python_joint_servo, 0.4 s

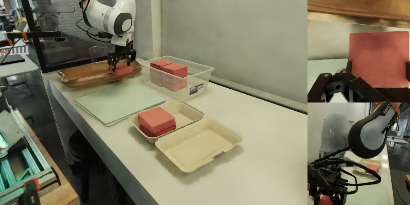R joints -36 40 50 -120 -24 150 121, 569 195 91, 1 32 -95, 99 -10 -2, 78. Camera 25 -689 409, 58 68 -45, 75 -66 -5
arm.servo_j([-0.633, 0.705, 0.866, -2.103, -0.418, 2.618, 2.111])
arm.gripper.move(0.078)

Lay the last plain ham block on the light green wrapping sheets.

arm.servo_j([-0.920, 0.623, 1.006, -2.325, -0.396, 2.676, 1.927])
arm.gripper.move(0.038)
